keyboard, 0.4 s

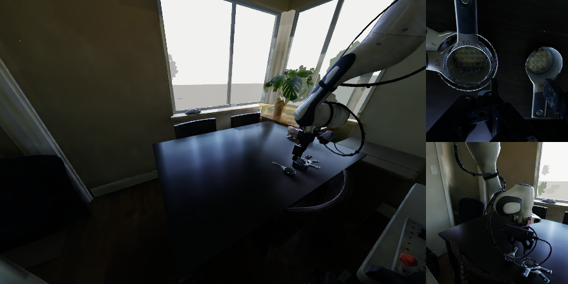R 485 406 599, -4 100 1, -81 -2 -59, 56. Camera 504, 0 46 89, 100 0 0

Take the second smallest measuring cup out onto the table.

> d43 f1 s9 l1 x1
